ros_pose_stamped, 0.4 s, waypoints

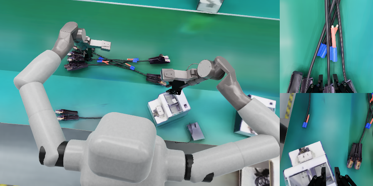R 339 -150 217, -6 50 -86, 99 12 1, 17. L 547 282 29, 1 -8 -100, -100 -3 -1, 19. Camera -16 -40 1217, 31 2 -95, 10 -99 1
right_pose: {position: {x: 0.3395, y: -0.1495, z: 0.2172}, orientation: {x: -0.639, y: -0.724, z: -0.175, w: 0.193}}
right_gripper: {position: 0.0174}
left_pose: {position: {x: 0.5471, y: 0.2823, z: 0.0293}, orientation: {x: 0.716, y: -0.696, z: 0.033, w: 0.027}}
left_gripper: {position: 0.0193}

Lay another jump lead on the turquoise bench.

right_pose: {position: {x: 0.3397, y: -0.1490, z: 0.2176}, orientation: {x: -0.638, y: -0.725, z: -0.177, w: 0.189}}
right_gripper: {position: 0.0187}
left_pose: {position: {x: 0.5459, y: 0.2828, z: 0.0235}, orientation: {x: 0.718, y: -0.694, z: 0.031, w: 0.028}}
left_gripper: {position: 0.0000}
